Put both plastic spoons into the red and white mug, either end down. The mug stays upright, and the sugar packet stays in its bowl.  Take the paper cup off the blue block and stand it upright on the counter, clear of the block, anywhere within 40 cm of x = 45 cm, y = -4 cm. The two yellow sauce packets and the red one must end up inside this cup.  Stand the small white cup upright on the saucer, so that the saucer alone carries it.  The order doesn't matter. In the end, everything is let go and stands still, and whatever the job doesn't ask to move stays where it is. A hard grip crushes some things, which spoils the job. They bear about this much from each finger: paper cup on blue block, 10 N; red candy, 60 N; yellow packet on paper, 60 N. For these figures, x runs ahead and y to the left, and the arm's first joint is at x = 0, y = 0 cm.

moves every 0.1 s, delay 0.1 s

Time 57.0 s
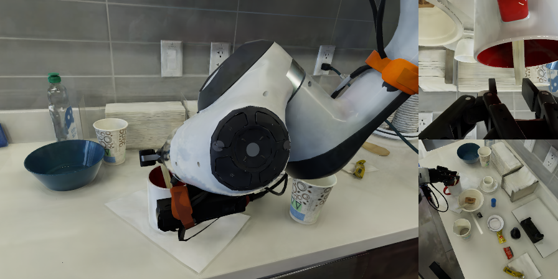C526 R489567371471550581406500466036e594455311

hold
hold
hold
hold
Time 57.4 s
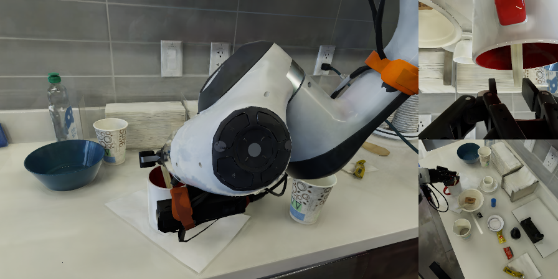C526 R488568371470551581406500465036e594455311

R502499500
R502499500
R502499500
R502499500
R501498500
R501498500
R501498500
R501498500
R501498500
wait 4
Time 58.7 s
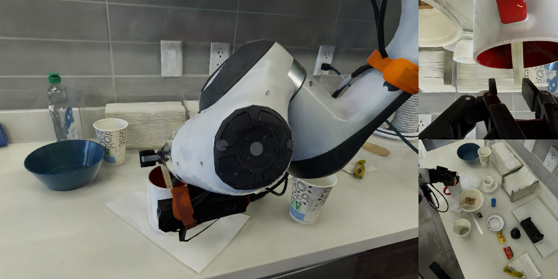C526 R489567371470551581406500465036e595455311

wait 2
R502488495497499498500
R505476490494497496500
R515473489489495492500
R525473490485493490500
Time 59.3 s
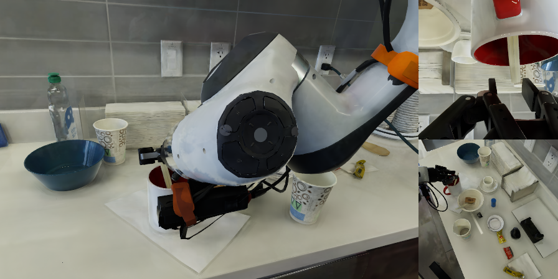C526 R488565369469554578407499464036e597453310

R536482493482491488500
R543491496481490486500
R546498497480490485500
R546501496480489485500
